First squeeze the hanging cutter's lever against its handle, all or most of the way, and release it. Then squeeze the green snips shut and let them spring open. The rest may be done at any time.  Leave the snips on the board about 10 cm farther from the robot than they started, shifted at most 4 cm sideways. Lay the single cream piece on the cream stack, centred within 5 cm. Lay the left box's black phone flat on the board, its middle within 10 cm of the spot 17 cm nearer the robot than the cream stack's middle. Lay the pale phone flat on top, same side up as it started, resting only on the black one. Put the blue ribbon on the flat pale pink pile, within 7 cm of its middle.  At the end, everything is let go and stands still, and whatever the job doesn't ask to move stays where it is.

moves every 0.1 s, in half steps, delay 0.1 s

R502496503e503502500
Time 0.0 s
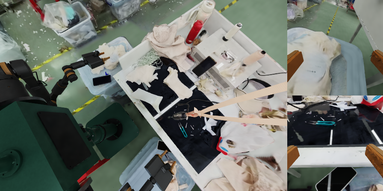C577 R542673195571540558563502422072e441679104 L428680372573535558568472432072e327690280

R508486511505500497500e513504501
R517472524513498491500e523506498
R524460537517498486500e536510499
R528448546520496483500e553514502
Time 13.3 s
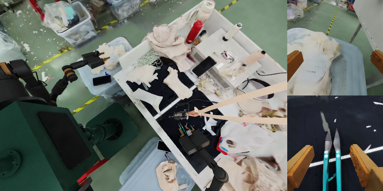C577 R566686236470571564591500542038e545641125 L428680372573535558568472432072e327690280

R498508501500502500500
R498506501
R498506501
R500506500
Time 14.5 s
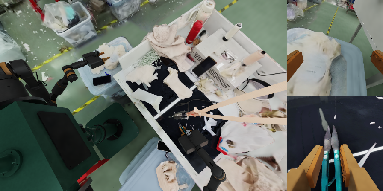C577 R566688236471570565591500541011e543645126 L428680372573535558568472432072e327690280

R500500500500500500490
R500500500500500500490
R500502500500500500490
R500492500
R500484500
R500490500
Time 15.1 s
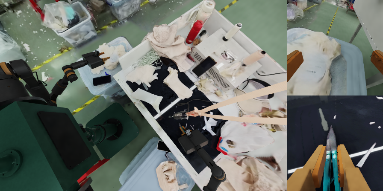C577 R566687236471570565591500541011e543645126 L428680372573535558568472432072e327690280

hold
hold
hold
R512498506500506500490
R519496513500512500490
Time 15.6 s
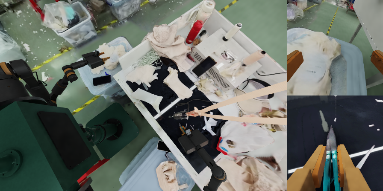C577 R566687237472570565592500540011e544644126 L428680372573535558568472432072e327690280

R522498517500514500490
R522500517500516500490
R520500515500516500490
R520500515500514500490
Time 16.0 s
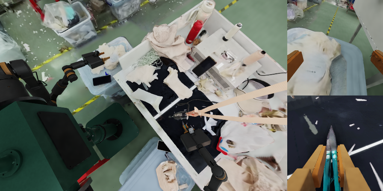C577 R572687240480571568596500528011e544644127 L428680372573535558568472432072e327690280

R522500517500514500490
R520500518500514500490
R519500516500514500490e498510514
R520500515500514500490e498512514
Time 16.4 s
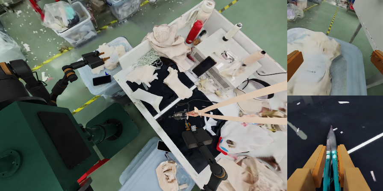C577 R577687243488571570599499517011e544644128 L428680372573535558568472432072e327690280

R522498517501514502490
R522500517500514500490
R522500517500514500490
R522500517500516500490
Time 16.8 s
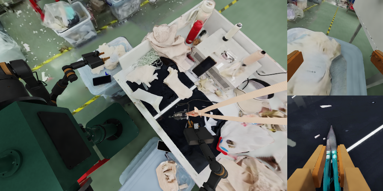C577 R581687246495571571600500507011e544645130 L428680372573535558568472432072e327690280

R520502515500516500490
R519504513500512500490
R511502509500508500490
R509504509500508500490e496510512
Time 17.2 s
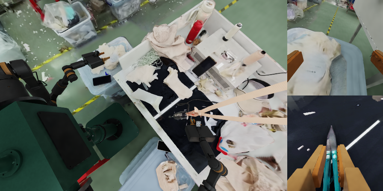C577 R586687249503571571600500496011e545644132 L428680372573535558568472432072e327690280

R514504510500510500490e496512515
R512500514501508502490
R507504507
R501506502
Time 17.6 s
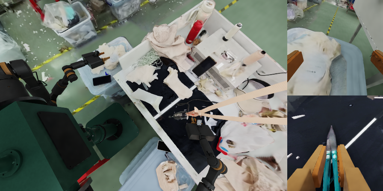C577 R588688251506571570600500491011e544646134 L428680372573535558568472432072e327690280

R500504500500500500520
R498502501500500500520
R500502500499500498514
hold
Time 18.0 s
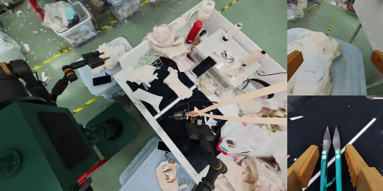C577 R588688252507571571600500490030e544646135 L428680372573535558568472432072e327690280

hold
hold
hold
R500492500500500500540
R500484500500500500540
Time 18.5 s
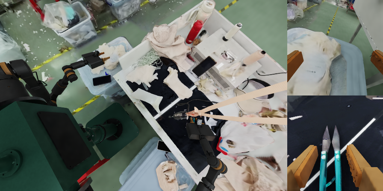C577 R588688252507571570600500490040e544645135 L428680372573535558568472432072e327690280

R500478500500500500532
R500474500500500500521e501502504
R500474500500500500510e499504506
R501472502
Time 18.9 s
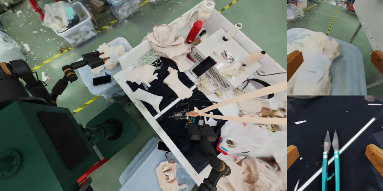C577 R588682251507571570600500490072e545645135 L428680372573535558568472432072e327690280

R500484503
R501496502
hold
hold
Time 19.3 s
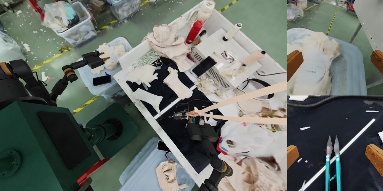C577 R588681252507571570600500490072e545644135 L428680372573535558568472432072e331689277

L539510451483510493500e526502482
L627510337447532476500e585498440
L682464251427552463500e630488413
L642430292447548467500e610482430
L558452412480520482500e550490470
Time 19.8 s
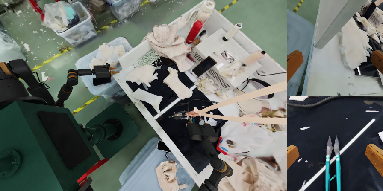C577 R588681252507571570600500490072e545644135 L457675331593534516536433435072e344688268

L509488489
hold
hold
hold
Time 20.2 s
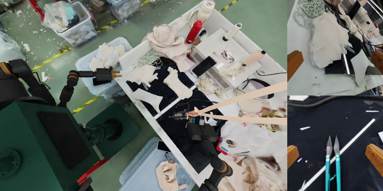C577 R588681252507571570600500490072e545644135 L459673329593532515534432435072e350688267

L516500488504506502500e511504512
L559498463515522504500e534510535
L606496435529540506500e566514561
L632498414543554509500e592510585
L638500405552562512500e606502599
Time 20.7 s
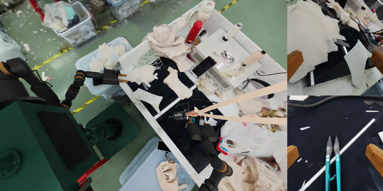C577 R588681252507571570600500490072e545644135 L478674316593537496517448416072e361689278

L628504414558562513500e614488606
L610504434560556512500e610474604
L585508457555548512500e596466591
L559506476544536510500e575466572
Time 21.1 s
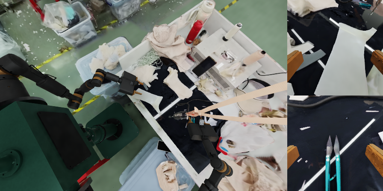C577 R588681252507571570600500490072e545644135 L501677300581553476479488403072e381686296

L534498493526520506500e546476544
L513494501510508500500e519490516
L504498502
hold
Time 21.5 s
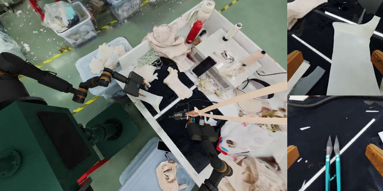C577 R588681252507571570600500490072e545644135 L506677298578558475470500405072e389682304

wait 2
L503508500e499502498
L506526498500498500500e493504493
L506530498e490506493
L502516499e496502498
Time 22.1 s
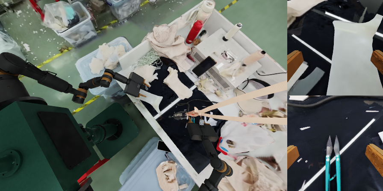C577 R588681252507571570600500490072e545644135 L507680298578557476470500404072e388683303

hold
hold
hold
hold
L504510499498500501462
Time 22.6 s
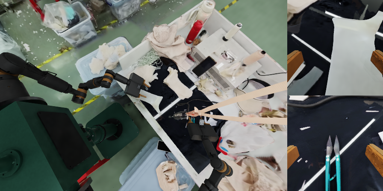C577 R588681252507571570600500490072e545644135 L507681298578558476471500404072e387683303

L508518497500500500462
L508518497500500500471
L508518497500500500482
L509518499501500502493
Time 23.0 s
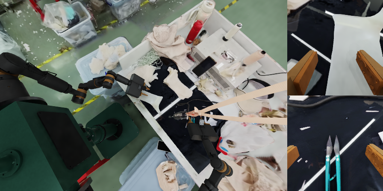C577 R588681252507571570600500490072e545644135 L509685298578558476471500404038e387683302

L509518496
L506512498
L500510500
L500508500
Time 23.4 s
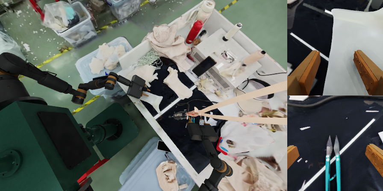C577 R588681252507571570600500490072e545644135 L510688297578558476471499404035e387683302

L500508500
L500504500500500500465
L500502500500500500465
L498502501502500499475
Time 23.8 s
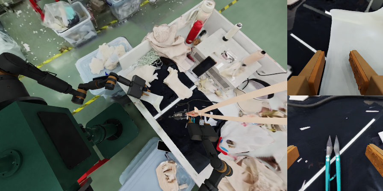C577 R588681252507571570600500490072e545644135 L510688298578557476471500404014e387684302

L499502498500502500486
L499502498500502500492
L500502500500500500492
L500504500500500500492
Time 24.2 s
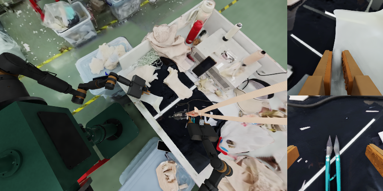C577 R588681252507571570600500490072e545644135 L510688297578557476471500404009e387684302

L500496500
L497490500
L500484500
L506478501
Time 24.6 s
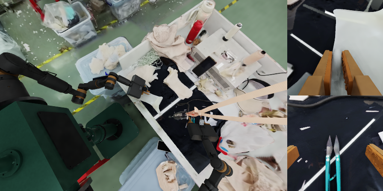C577 R588681252507571570600500490072e545644135 L509688297578558475470499404009e387683302

L506478501
L506476501
L506476501
L507476500
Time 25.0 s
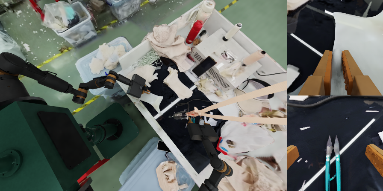C577 R588681252507571570600500490072e545644135 L510684298578558476470499404009e389682303

L504484499
L502494499
hold
hold
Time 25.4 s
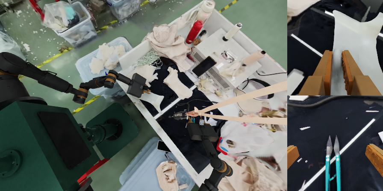C577 R588681252507571570600500490072e545644135 L511682298578558476470499404009e391681303

hold
L511494505
L520492508
L523490508
L523490508
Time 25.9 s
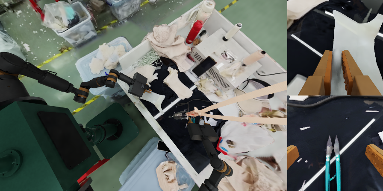C577 R588681252507571570600500490072e545644135 L514680299578558476470499404009e394679304

L524490510
L525490512
L525492512
L525494512
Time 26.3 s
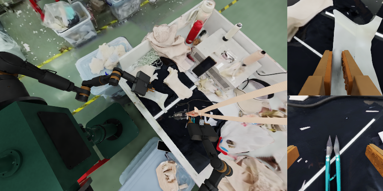C577 R588681252507571570600500490072e545644135 L520679301578558476470499404009e398677306

L524496513500500497492
L522496514
L522496514
L523496515499500498492
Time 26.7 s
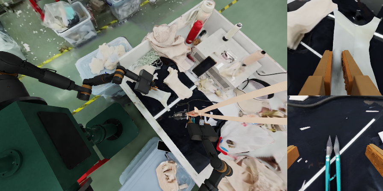C577 R588681252507571570600500490072e545644135 L525678304578557476470500404009e401674308

L523498515499500496492
L523498515
L522498514499500498492
L522498514
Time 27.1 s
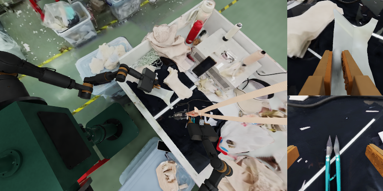C577 R588681252507571570600500490072e545644135 L530678306580555475470499404009e403671310

L523498515500500497492
L523496515499500496492
L522498514
L523498515499500498492
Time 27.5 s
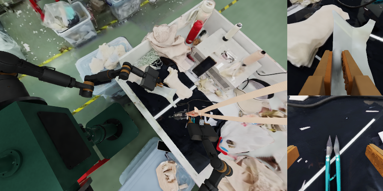C577 R588681252507571570600500490072e545644135 L535678310581554475470499404009e406669313

L523498515499500496492
L523498515
L520498515
L522496517500500497492
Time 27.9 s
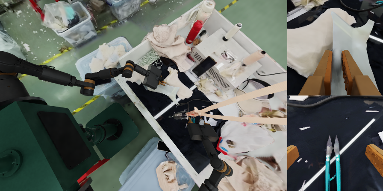C577 R588681252507571570600500490072e545644135 L539678313582552474470499404009e409665315

L523498515
L522498514499500498492
L523496515498500497492
L523496515
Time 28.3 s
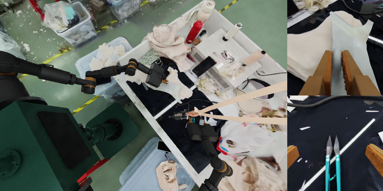C577 R588681252507571570600500490072e545644135 L544677316583550474470499404009e412661317

L522498514500500497492
L523498515
L522498517500500497492
L523496515
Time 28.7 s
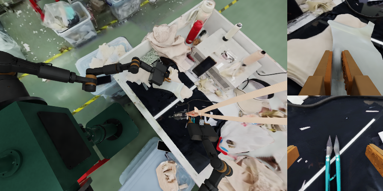C577 R588681252507571570600500490072e545644135 L549677319584548474470500404009e415657320

L522498514499498498492
L522496514499500496492
L522498514
L524496517
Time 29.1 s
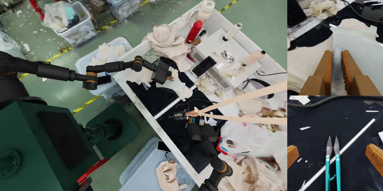C577 R588681252507571570600500490072e545644135 L554677322585546473470499404009e418651322

L524494517500500497492
L523494515499498496492
L522496514
L522496514499500498492
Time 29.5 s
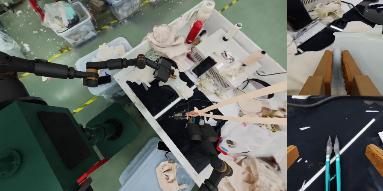C577 R588681252507571570600500490072e545644135 L559677325586544474472500404009e422643324

L514494510
L510498507
L509510506
L509504506500500497492
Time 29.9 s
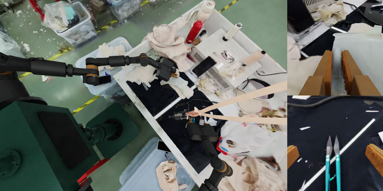C577 R588681252507571570600500490072e545644135 L562677327586544474471500404009e425636325

L504500502500500497517
L500498500500500500517
L498502501500500500512
hold
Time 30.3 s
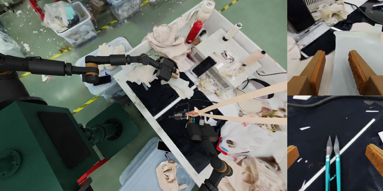C577 R588681252507571570600500490072e545644135 L562678327586543474471500404025e427632325

hold
hold
hold
L497488500500500500505
L493476497500500500505
